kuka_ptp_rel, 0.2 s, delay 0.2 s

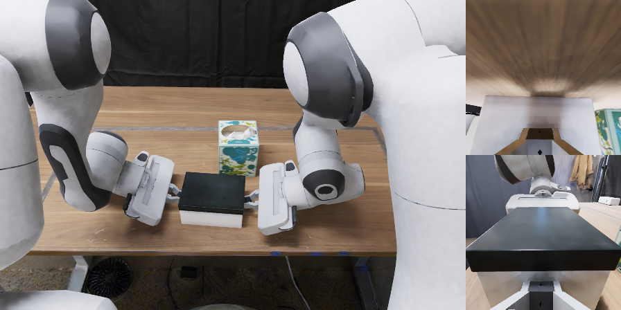R joints 31 32 -23 -140 104 107 -121, 415 -51 45, 10 90 -43, 99 -11 0, 0. L joints 0 34 4 -130 -76 109 28, 436 128 40, -7 -91 -42, 100 -7 -2, 0. Camera -103 17 715, 72 -3 -69, -2 -100 3

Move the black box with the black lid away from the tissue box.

R: PTP_REL {A1 -0.23, A2 -0.57, A3 0.19, A4 -0.20, A5 -0.32, A6 0.19, A7 0.21}
L: PTP_REL {A1 0.03, A2 -0.39, A3 -0.08, A4 -0.21, A5 0.04, A6 0.02, A7 -0.15}
